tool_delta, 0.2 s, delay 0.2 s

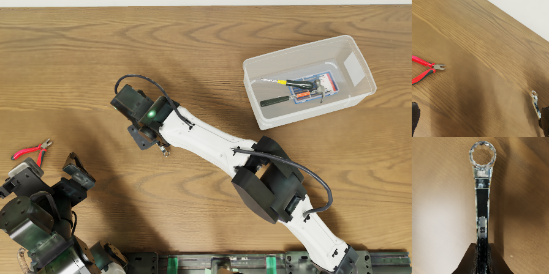R -143 854 311, -23 94 25, 80 4 60, 9. L -306 701 169, -29 46 84, 83 -31 46, 94. Camera 904, 0 95 33, 100 0 0

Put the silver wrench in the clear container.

R486631394485513580491 L500500500500500500500
